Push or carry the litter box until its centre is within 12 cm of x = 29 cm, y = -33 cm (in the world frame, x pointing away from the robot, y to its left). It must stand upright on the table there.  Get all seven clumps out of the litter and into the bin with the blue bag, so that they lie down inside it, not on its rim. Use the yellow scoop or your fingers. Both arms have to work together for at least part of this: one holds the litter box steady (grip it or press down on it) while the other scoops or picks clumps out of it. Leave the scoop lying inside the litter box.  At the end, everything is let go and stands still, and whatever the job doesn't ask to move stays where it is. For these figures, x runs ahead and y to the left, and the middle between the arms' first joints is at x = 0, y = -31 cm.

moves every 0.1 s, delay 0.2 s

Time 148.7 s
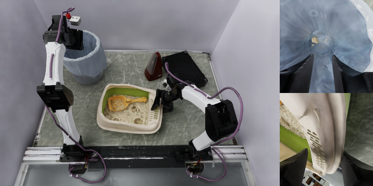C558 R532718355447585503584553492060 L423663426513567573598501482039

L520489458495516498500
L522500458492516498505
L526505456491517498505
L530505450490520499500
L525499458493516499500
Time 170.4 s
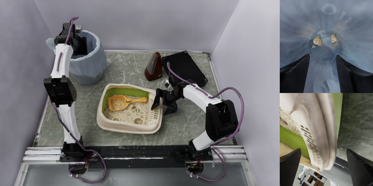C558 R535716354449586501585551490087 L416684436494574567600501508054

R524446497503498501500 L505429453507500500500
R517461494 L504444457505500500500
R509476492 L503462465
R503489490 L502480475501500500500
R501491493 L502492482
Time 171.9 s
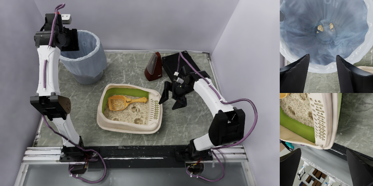C558 R543700354447585503585553492087 L418655414493567574600501508054

L500497498
L500497498
L500497498
L501497498
L500497499
L500497499
L500498499
L501498500
L501498500
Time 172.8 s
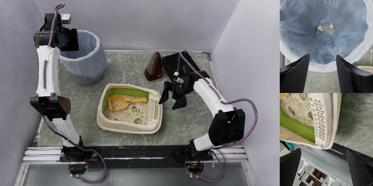C558 R543700354447585503585553492087 L418655414493567574600501508054

hold
hold
hold
hold
hold
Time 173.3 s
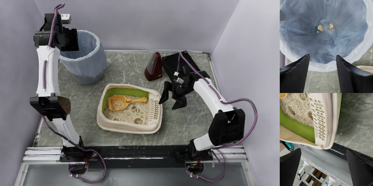C558 R543700354447585503585553492087 L418654414493567574600501508054

hold
hold
hold
hold
hold
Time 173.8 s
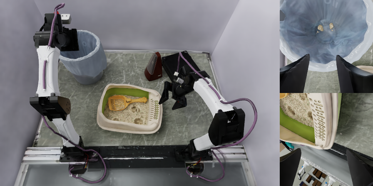C558 R543700354447585503585553492087 L418654414493567574600501508054

hold
hold
hold
hold
hold
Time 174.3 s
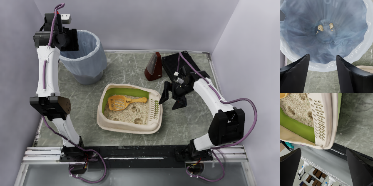C558 R543700354447585503585553492087 L418654414493567574600501508054

done
